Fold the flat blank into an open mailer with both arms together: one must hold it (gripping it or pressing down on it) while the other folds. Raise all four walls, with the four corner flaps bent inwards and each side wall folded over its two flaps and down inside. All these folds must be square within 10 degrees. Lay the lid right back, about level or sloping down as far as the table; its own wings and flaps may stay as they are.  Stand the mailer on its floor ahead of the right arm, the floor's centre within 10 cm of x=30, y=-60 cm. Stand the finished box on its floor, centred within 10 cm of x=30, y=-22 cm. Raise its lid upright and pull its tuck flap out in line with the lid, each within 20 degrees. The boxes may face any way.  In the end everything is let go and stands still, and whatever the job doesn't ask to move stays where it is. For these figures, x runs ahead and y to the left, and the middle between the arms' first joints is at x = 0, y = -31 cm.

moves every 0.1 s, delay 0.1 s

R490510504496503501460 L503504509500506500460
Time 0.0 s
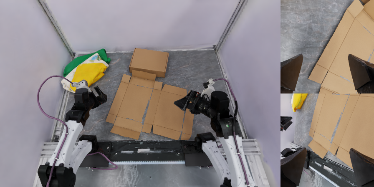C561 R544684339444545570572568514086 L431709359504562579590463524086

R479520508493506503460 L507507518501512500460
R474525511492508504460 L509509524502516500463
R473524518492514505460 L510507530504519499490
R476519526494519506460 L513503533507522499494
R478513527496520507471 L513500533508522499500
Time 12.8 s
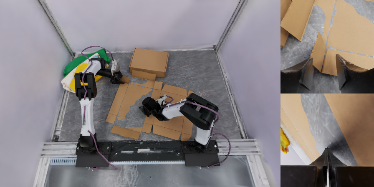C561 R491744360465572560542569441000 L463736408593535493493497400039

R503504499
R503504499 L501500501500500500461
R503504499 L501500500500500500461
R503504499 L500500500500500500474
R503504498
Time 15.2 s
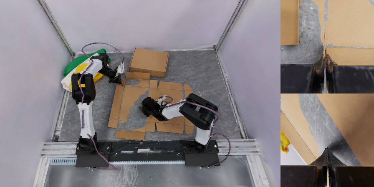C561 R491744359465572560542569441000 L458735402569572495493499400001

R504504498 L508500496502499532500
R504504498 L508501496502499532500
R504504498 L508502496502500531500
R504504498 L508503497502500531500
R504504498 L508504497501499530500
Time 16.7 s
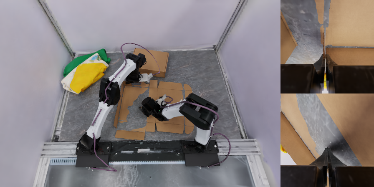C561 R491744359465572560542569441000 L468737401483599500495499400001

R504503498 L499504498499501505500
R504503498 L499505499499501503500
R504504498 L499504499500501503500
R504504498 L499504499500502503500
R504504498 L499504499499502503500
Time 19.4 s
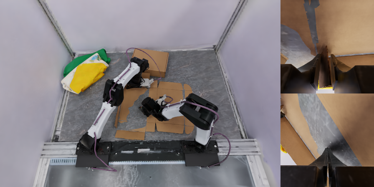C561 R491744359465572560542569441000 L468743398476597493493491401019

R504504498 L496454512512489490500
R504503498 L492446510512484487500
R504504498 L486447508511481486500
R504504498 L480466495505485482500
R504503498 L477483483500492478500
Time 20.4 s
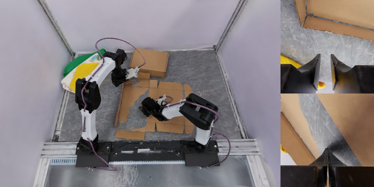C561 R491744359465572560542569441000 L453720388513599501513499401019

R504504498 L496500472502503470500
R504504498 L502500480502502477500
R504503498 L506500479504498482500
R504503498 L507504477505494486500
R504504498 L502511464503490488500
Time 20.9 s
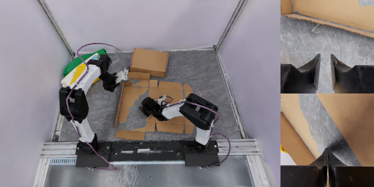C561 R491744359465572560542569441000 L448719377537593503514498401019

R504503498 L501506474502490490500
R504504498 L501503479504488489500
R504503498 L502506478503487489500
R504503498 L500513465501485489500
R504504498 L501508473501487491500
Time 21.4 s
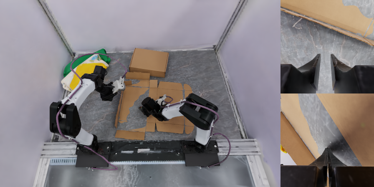C561 R491744359465572560542569441000 L446722362542590511525500403019

R504504498 L502506476502487490500
R504504498 L502508475502486490500
R504504498 L500514465500484490500
R504504498 L501510472500487491500
R504503498 L504510475500490492500
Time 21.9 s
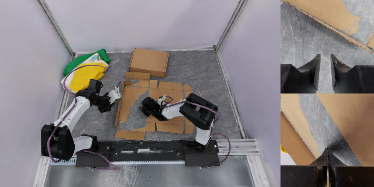C561 R491744359465572560542569441000 L444724347545587521540501408019

R504503498 L507514475499492493500
R504504498 L507521468498494494500
R504504498 L507516475498496494500
R504504498 L508513481499497495500
R504504498 L508513486498498497500
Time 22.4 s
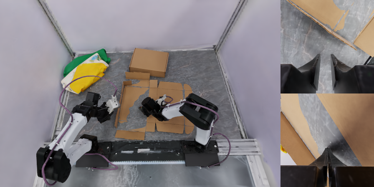C561 R491744359465572560542569441000 L444728336547584527548502412019

R504504498 L509517483497499498500
R504504498 L508515486497499498500
R504504498 L506512490
R504503498 L504511493
R504504498 L504510494
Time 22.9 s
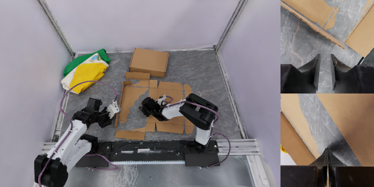C561 R491744359465572560542569441000 L446731330548583526548500412019

R504504498 L504510494
R504504498 L504510494
R504504498 L504510495
R504504498 L504508497
R504503498 L503507500
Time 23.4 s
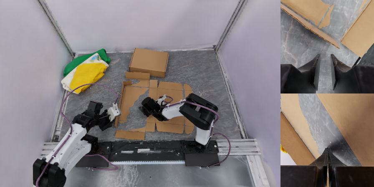C561 R491744359465572560542569441000 L447733327548583527549500413019

R504503498 L503506501
R504504498 L503506502
R504504498 L503505501
R504504498 L503505502
R504504498 L503505501
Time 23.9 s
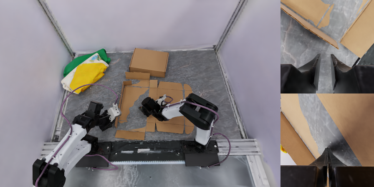C561 R491744359465572560542569441000 L447733327548583527549499413019

R504504498 L502504501
R504503498 L501502500
R504504498
R504504498
R504504498
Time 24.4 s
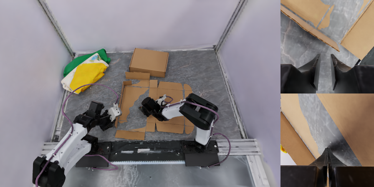C561 R491744359465572560542569441000 L447735327548583526549499413019

R504503498
R504504498 L500500499500500500481
R504504498 L500500499500500500481
R504504498 L500500499500500500489
R504503498
R504503498
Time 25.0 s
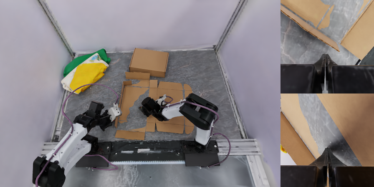C561 R491744359465572560542569441000 L447735327548583526549499413000

R504504498
R504504498 L512501498
R504503498 L523503497
R504504498 L532504498
R504504498 L533504504501497500500
R504504498 L530502513502494500500
R504504498 L529500520503493500500
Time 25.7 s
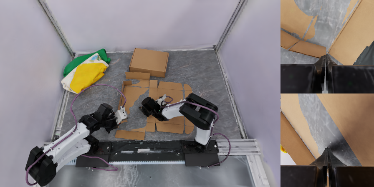C561 R491744359465572560542569441000 L457737323549585521543497410000

R504504498 L525496527504493499500
R504503498 L523492532505494498500
R504504498 L521486537506495496500
R504504498 L520485538507496495500
R504504498 L512474527507497496500
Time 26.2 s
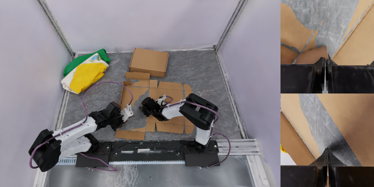C561 R491744360465572560542569441000 L463739327546587520546496412000

R504504498 L504463516506498496500
R504504498 L499453507505499497500
R504504498 L493449500504499498500
R504504498 L491465498
R504504498 L491482498
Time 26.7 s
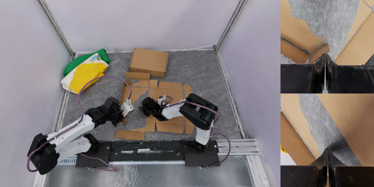C561 R491744360465572560542569441000 L465727331550582526548499412000

R504504498 L492494499498499503500
R504504498 L495496502
R504504498 L498494504
R504503498 L499493506
R504503498 L500493506
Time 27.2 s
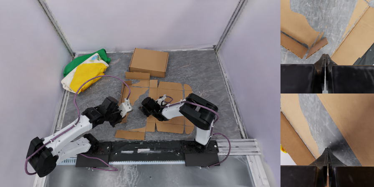C561 R491744360465572560542569441000 L463726330548584525548498412000

R504504498 L501495505
R504504498 L501498502
R504504498
R504504498
R504504498
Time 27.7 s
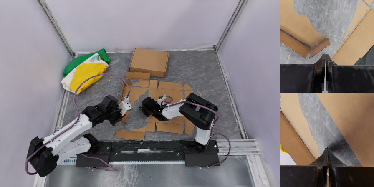C561 R491744360465572560542569441000 L463724331548584526549499413000

R504503498
R504504498 L496498513499493502539
R504504498 L491496525498486503539
R504504498 L487494537497479505532
R504504498 L484494541497475505500
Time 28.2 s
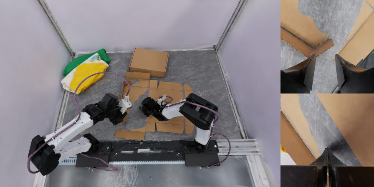C561 R491744360465572560542569441000 L462723335545585527554499416038

R504504498 L485495541496474505500
R504504498 L485496540495474505500
R504504498 L487498541494473505500
R504504498 L489499542494473505500
R504504498 L493502544493473505500
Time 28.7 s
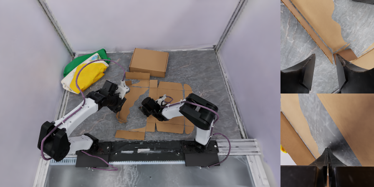C561 R491744360465572560542569441000 L458721351531589533575499434039

R504504498 L496504545492473505500
R504504498 L496505532494478504500
R504504498 L497506531493479503500
R504504498 L497506531493478503500
R504504498 L498503528494481503500
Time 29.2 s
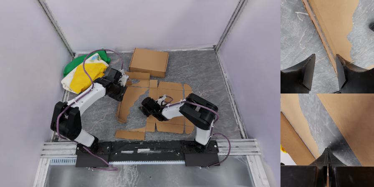C561 R491744360465572560542569441000 L458722367518593532589498454039

R504504498 L498507532493479504500
R504504498 L497509529492477505500
R504504498 L497506524493480504500
R504504498 L496514520494482504500
R504504498 L494519512494484504500
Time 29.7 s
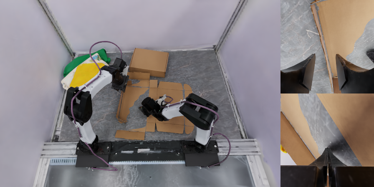C561 R491744360465572560542569441000 L460724381510595529596498473039

R504504498 L495523511495487503500
R504504498 L495525510497489502500
R504504498 L495524507498491502500
R504504498 L496514506500493501500
R504503498 L497513506501494501500
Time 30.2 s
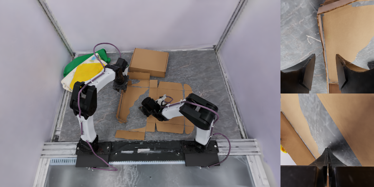C561 R491744360465572560542569441000 L460732384505597523598499482039

R504504498 L496513505501495501500
R504504498 L496514505500495502500
R504504498 L495516504500495502500
R504504498 L495517502499494502500
R504504498 L495516503500494502500
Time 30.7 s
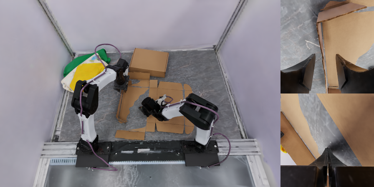C561 R491744360465572560542569441000 L461735386505597524599499484039

R504504498 L495514503500495502500
R504504498 L495512501500495502500
R504504498 L494510500500496502500
R504503498 L494508499500496502500
R504504498 L494507499500496502500
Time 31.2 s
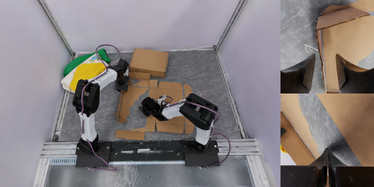C561 R491744360465572560542569441000 L461737387505597524599499485039

R504503498 L493507498499496502500
R504504498 L493508497499496502500
R504504498 L494507497499496502500
R504504498 L495507497499497501500
R504503498 L497504498
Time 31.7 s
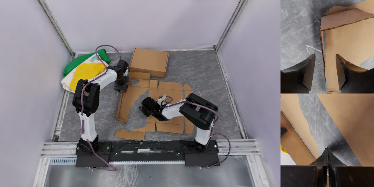C561 R491744360465572560542569441000 L460738387503597524599500488039

R504504498 L499502499
R504504498
R504504498
R504504498
R504503498499500498540 L501499500500501500462
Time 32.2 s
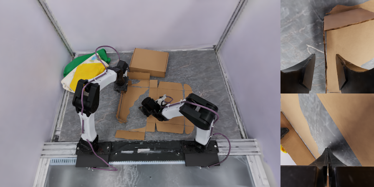C561 R491744360465572560542569441000 L459739386502597524599500489039

R504504498499500498540 L501500499500501500462
R505505497498500498540 L501500500500501500474
R510516489495498495525 L500499500
R511517488494498495521
R512520486493498494514
